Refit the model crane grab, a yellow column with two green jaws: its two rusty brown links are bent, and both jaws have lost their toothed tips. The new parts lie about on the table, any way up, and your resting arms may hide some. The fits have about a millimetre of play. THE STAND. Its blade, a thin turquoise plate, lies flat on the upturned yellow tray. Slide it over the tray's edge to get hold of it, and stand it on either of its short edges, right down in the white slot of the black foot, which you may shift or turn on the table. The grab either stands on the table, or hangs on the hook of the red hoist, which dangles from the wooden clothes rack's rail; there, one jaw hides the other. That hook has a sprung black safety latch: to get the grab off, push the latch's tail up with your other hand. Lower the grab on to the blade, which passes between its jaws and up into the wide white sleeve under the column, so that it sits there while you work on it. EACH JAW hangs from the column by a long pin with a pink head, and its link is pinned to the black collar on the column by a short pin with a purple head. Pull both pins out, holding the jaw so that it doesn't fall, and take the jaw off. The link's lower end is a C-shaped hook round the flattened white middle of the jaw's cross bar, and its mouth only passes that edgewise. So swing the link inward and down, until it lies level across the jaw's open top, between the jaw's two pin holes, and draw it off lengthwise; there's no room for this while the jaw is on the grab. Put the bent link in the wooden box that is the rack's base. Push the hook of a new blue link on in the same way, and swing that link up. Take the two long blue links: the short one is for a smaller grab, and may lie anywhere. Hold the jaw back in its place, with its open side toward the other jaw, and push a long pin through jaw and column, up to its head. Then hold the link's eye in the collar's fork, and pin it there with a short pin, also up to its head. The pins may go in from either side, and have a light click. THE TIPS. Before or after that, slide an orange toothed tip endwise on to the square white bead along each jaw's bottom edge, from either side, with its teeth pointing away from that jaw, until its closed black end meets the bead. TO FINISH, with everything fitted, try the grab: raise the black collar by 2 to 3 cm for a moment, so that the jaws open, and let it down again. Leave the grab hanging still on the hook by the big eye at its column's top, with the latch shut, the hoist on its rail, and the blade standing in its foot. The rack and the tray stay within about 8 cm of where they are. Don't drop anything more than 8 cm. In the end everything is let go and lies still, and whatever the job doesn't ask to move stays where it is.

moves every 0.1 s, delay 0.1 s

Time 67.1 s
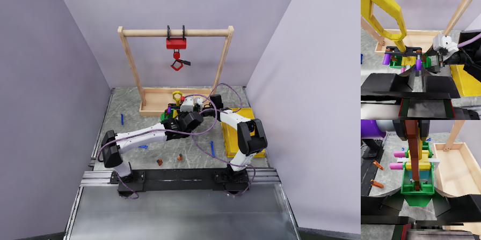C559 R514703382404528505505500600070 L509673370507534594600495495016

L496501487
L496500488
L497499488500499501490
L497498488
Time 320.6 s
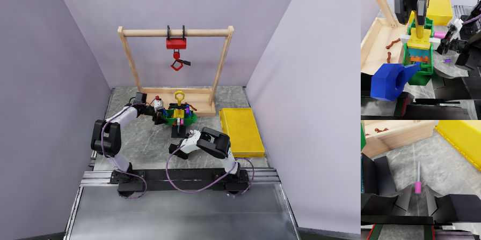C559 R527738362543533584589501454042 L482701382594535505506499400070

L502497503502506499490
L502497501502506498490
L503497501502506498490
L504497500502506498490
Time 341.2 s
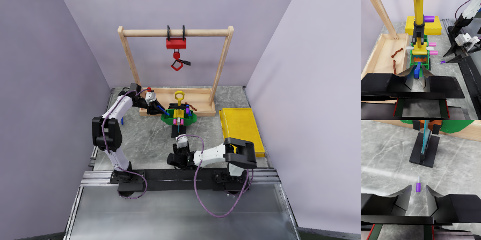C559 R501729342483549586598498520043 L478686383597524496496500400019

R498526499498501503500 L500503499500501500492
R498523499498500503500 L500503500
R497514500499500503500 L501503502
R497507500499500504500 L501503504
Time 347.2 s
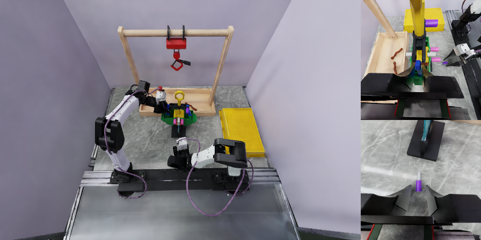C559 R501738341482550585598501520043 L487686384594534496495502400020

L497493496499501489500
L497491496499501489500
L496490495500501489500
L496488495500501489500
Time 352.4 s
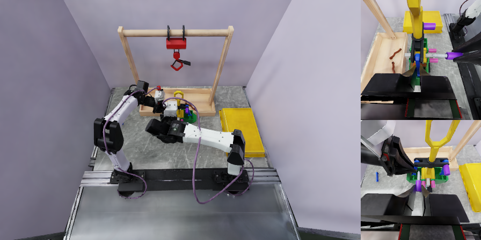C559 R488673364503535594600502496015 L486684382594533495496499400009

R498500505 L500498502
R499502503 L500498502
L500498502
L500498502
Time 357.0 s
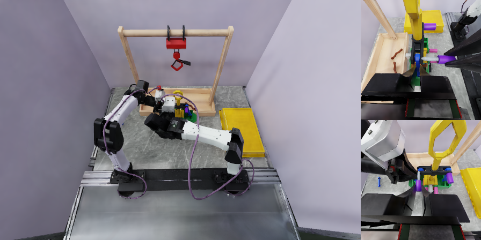C559 R486670370503531595600504496016 L487684383594534496496501400009

R502501485499501498490
R500499482500500499490
R499497479
R497494479
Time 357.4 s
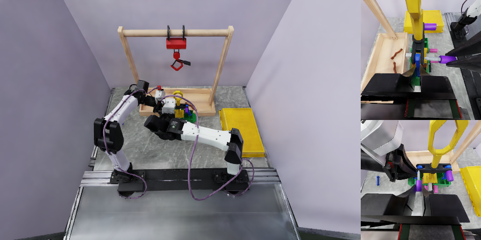C559 R487673368504533594600501495016 L487684383594534496496501400009

R497489484502500503490
R496486487503499505490
R496483491504500506490
R495481493504500507490
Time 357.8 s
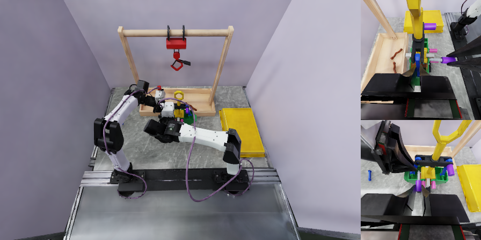C559 R488677366506536593600495496016 L487684383594534496495501400009

R496481494504500507490
R496481494504500506490
R495480494505500506490
R495480494505500506490
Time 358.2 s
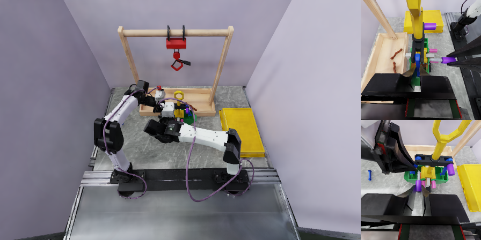C559 R488678365506536593600495496016 L487684383594534496495501400009

R495480495505500506490
R497480499505500506490
R500481505504501505490
R502483509504502505490
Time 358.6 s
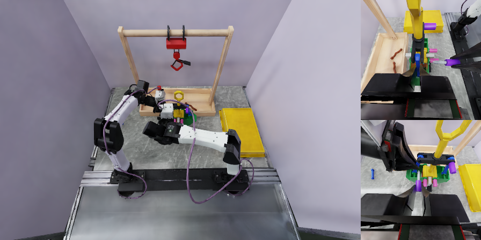C559 R486677363504536593600497497016 L487684383594534496495501400009

R503484511503502504490
R503484509503501503490
R504485509503501503490
R504485507503501502490
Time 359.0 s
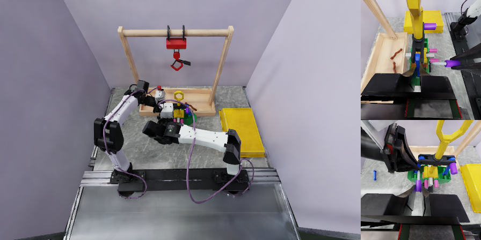C559 R485676364503535594600499497016 L487684383594534496495501400009

R504486506503501502490
R505487505502501502490
R505487505502501502490
R505487505
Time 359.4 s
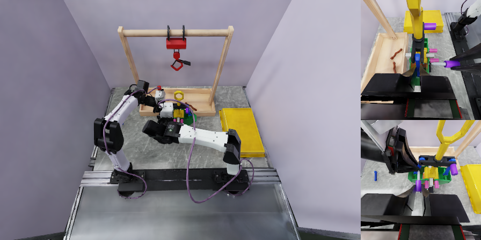C559 R485676365503535594600499497016 L487684383594534496495501400009

R504489504
R502493502
R500497501
hold
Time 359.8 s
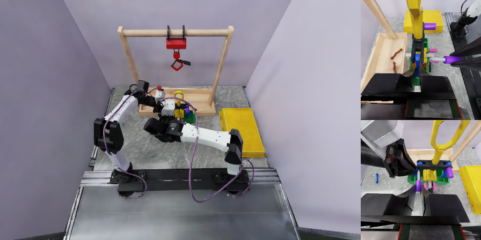C559 R486673366503533594600501496016 L487684383594534496495501400009

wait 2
R499502499
R499502499
R499502500
R499502500
R500503499
R500503499
R500503500
R500503500
R500503499
R500503500
R500502500
R500503500
R501503500498500499490
R501504501496500499490
R502504502495500499490
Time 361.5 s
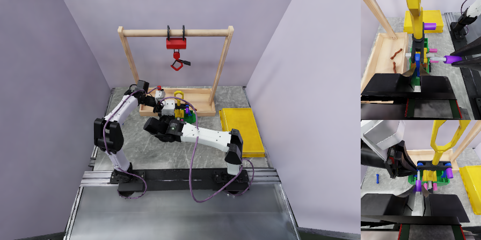C559 R486672366503533594600502496016 L487684383594534496495501400009

R501503504494500500490
R499506503494500500490
R497508501495500500490
R496510500496499499490
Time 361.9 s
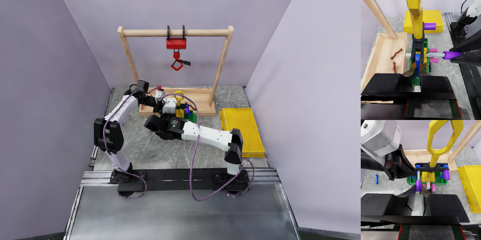C559 R488670367505535594600501495016 L487684383594534496495501400009

R496510499496499499490
R495509499497499500490
R496507500
R497505500
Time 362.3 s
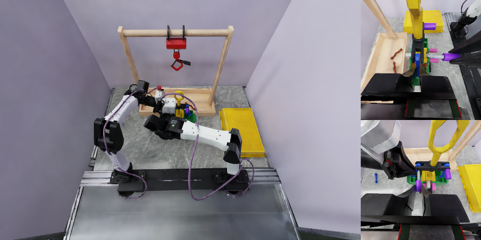C559 R487672367505537593600501495016 L487684383594534496495501400009

hold
hold
R500498501
R501498501
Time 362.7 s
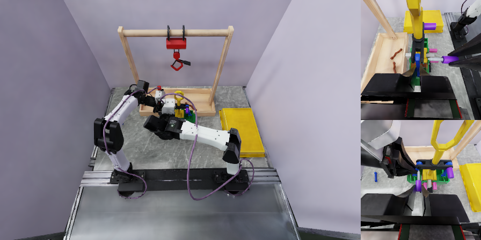C559 R487673367504538592600501495016 L487684383594534496495501400009

R501498501
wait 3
R500499501
R500499503
R500499504499499500490
R500498505
R499498506
R498498505
R498497503
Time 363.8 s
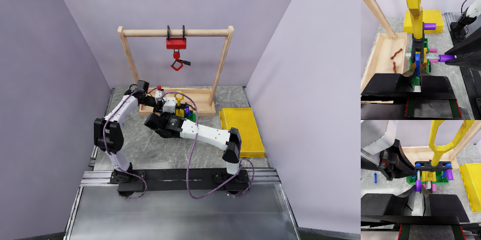C559 R487673369505539592600501494016 L487684383594534496495501400009

R497497502
R497498500
R497498500
R497498500
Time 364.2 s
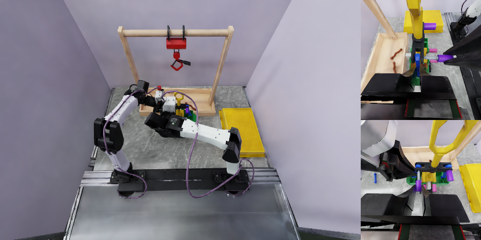C559 R487673369505539592600501495016 L487684383594534496495501400009

R497498500
R498498501
R498498503
R499498504
R500499505
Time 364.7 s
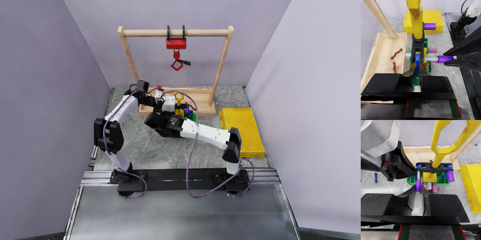C559 R487673369504539592600501496016 L487684383594534496495501400009

R501500504
hold
hold
hold
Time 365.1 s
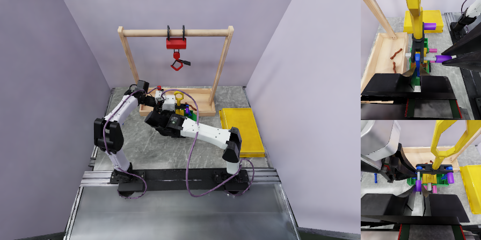C559 R487673371503539592600500496016 L487684383594534496495501400009

hold
R500500501
R500499502
R500499503
R500499504
R500499503
R500499502
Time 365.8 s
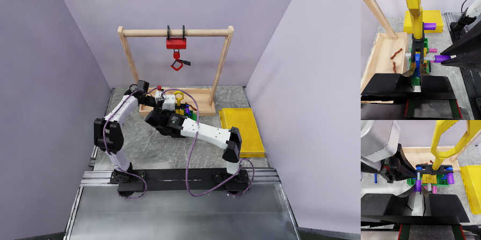C559 R487673371503540592600501496016 L487684383594534496495501400009

R499499501
hold
R499499502
R499499504
R499499505
R499499507
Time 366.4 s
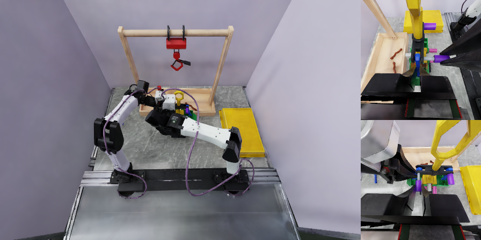C559 R487673372503540592600500496016 L487684383594534496495501400009

R499499507
R499499507
R499499506
R499499505
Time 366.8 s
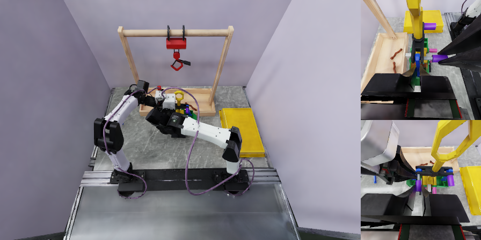C559 R487673372503540592600500497016 L487684383594534496495501400009

R499498505
R499499505
R499499505
R499499505
R498499504
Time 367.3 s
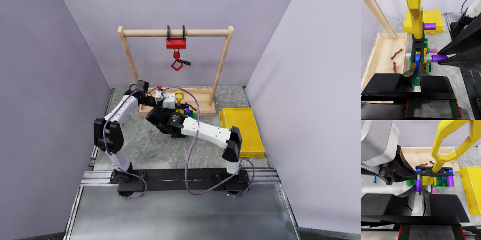C559 R487673373503540592600499497016 L487684383594534496495501400009

R498499503
hold
R499499497
R499499497
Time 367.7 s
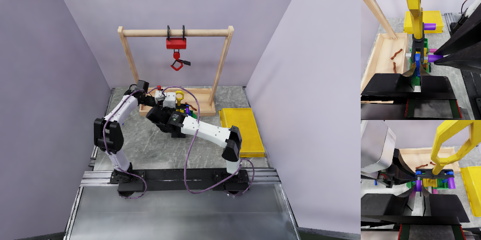C559 R487673375504539592600501496016 L487684383594533496495501400009

R499499497
R500499497
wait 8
R500500499 L499500500500500501514
R500502499
hold
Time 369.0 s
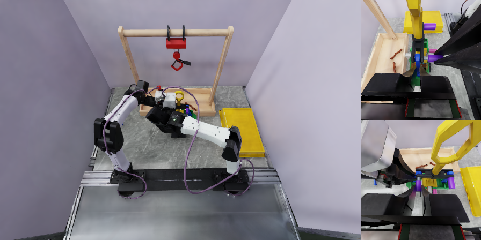C559 R487673374504539592600501496016 L487684383594533496495500400014

R501502501 L500499502501500500492
R501502501 L500499503502500500491
R501502501 L500499504502500500493
R501502501 L500498503
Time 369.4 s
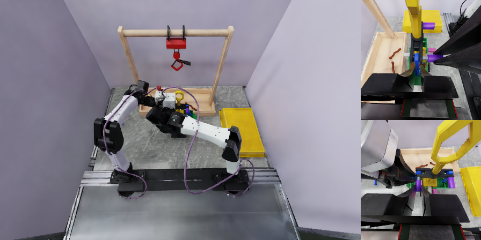C559 R487673374504539592600501496016 L486684382594534495495499400013

R501502501 L500498503
R501502501 L500498503
R501502501 L501499503
R501502503
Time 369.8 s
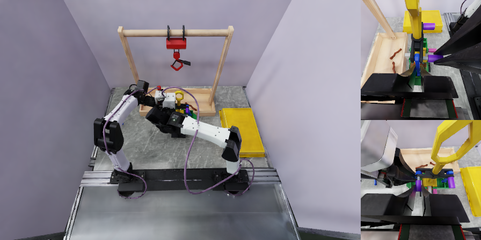C559 R487673374504539592600501496016 L487684382594534495495500400013

R501502504
R501501506 L500502501
R501501507
R500501508
R501501510
R501501512500501501490
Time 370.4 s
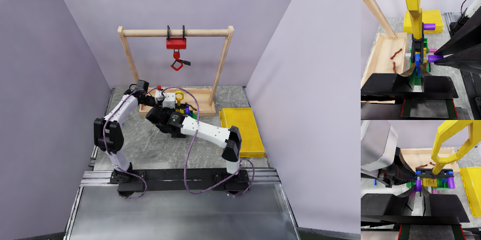C559 R487673374504539592600500496016 L487684383594534496495500400013

R501500513
R501501512
R501501510
R501501509
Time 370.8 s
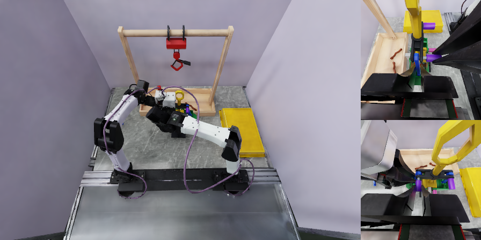C559 R487673376504539592600500496016 L487684383594534496495501400013

R501501509
R501501509
R501501509
R501501508
R501501506
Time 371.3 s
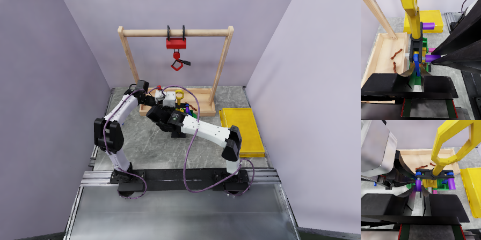C559 R487673376503539592600501496016 L487684383594534496495501400013

R501501505
R501501504 L500500498
R501501503 L500500498
R502501503 L500500498
R502501503 L500500498
R502501503 L500500498
R501501503 L500500498
R502501503 L500500498
R502501503 L500500498
R502501503 L500500498
R502501503 L500500498
R502501503 L500500498
R502501503 L500500498
R502501503
R502501503
R502501503
R502501503
R501500500
R500500498500500500490
R500500498
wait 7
L500499499500500500509
L501499499500500500509
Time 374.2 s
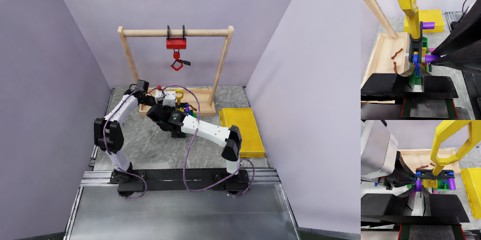C559 R487673377503539592600501496016 L487684383594534496495501400014

L500499500500500500507
L500500503
L500500503
L500500503
L499501499501500501500
L498503496500501501500
R500500498 L492501497499501502500
R500500498 L485499499
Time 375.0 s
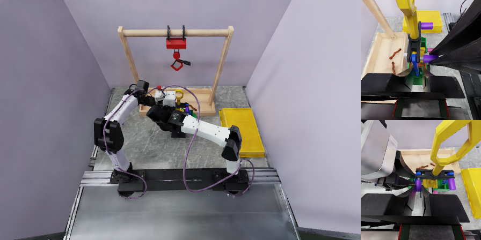C559 R487673377503539592600501496016 L486684382594534495495500400022

R500500498 L480497500499500503500
R500500498 L477495501499500503500
R500500498500500500514 L476495502500499503505
R501499498500500499513 L477495503500500503505
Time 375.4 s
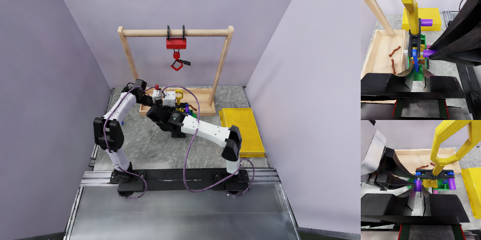C559 R487673376503539592600502496016 L482683382593536494495497400022

R501500498500500499513 L477496503500501503506
R501502497 L477496504500501503500
R499503490 L477496504501501503500
R498503485 L477497502501500503500
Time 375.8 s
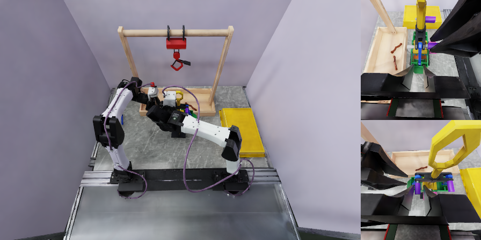C559 R488672377505537593600502494028 L476681384592538494495496400028

R499503485 L483498501501501503500
R499503482497498498500 L489500500501501503500
R500502481497498498500 L494501500502501503500
R501502481497498498500 L496503500502501503500
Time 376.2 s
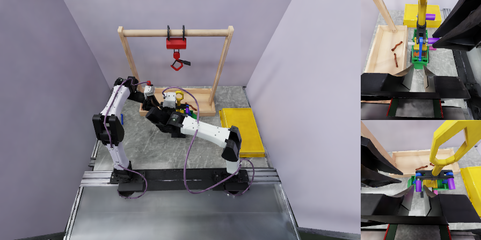C559 R487672375505537593600502494028 L472680384592538494495495400028

R500500483 L496502501502500502500
R500499484 L496502502502500502500
R500498485 L496502502502500502500
R499497485 L496502502502500502500
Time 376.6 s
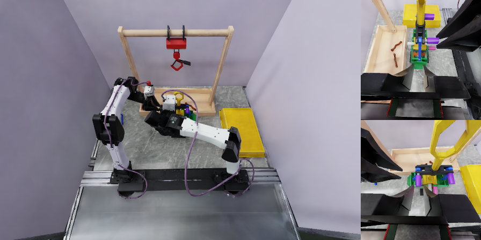C559 R487673371505538592600501494028 L472680384592538493494496400028

R499496486 L496502502
R499495489499498500472 L497502502
R499495492499498500472 L498501502
R500496493499498500481
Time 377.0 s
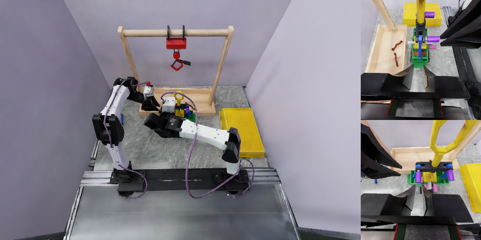C559 R487674369505538592600501494010 L471680384592539494494497400028

R500496494
R500496494
R500496494
R500496494
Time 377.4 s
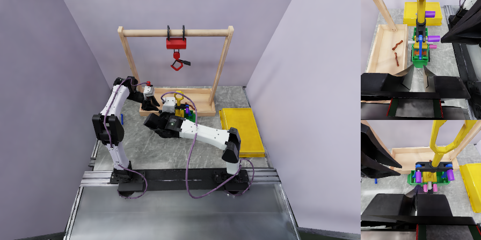C559 R487673369505538592600501494000 L471680385591540494494498400028

R500496495
R500496497
R500495499
R500495499
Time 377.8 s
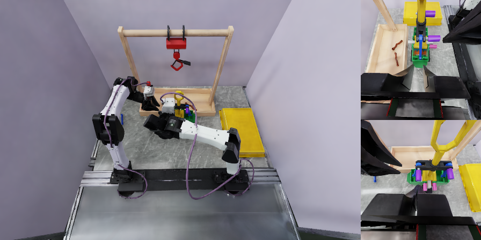C559 R487674368505538592600500495000 L471680385591540494494497400028

R500496499
R499499500
hold
R498503500
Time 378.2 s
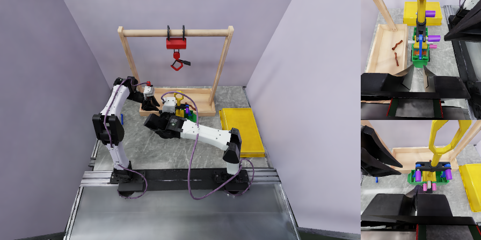C559 R487672367504538592600501495000 L471680385591540494494497400028

R499503500
R499502501
R499502501
R499502501
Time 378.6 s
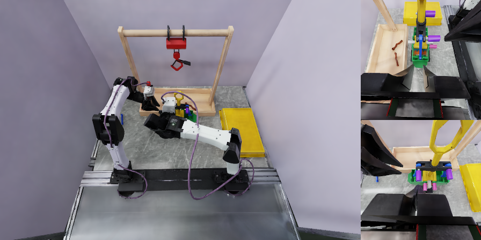C559 R487672367503539592600501496000 L471680385591540494494497400028

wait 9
R499500502502501500500
R499499503504501500500
R499499504505501499500
R501500505506501498500
R504502504506501496500
R506504504506501495500
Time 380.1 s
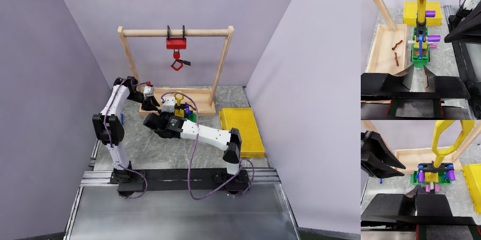C559 R485671368502537593600505496000 L471680385591540494494497400028

R507501503507502496500
R507497503507502497500
R508495503507502497500
R508493503507502498500
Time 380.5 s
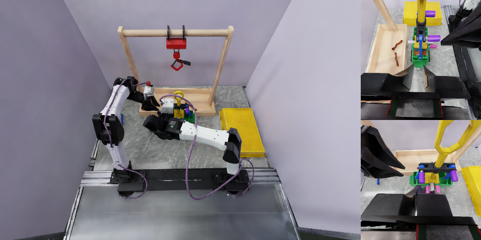C559 R484674369503533594600503496000 L471680385591540494494497400028

R509494503506501498500
R510493503505501498500
R510493504505501498500
R510492505504502498500
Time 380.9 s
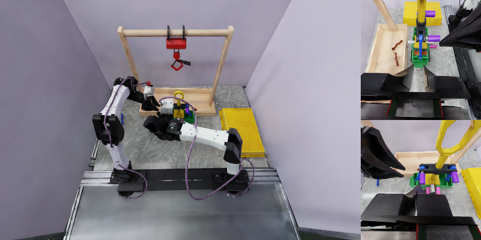C559 R484674370503530595600502497000 L471680385591540494494497400028

R510494505504502498500
R510496505503502498500
R510497506502502498500
R512498508502502497500
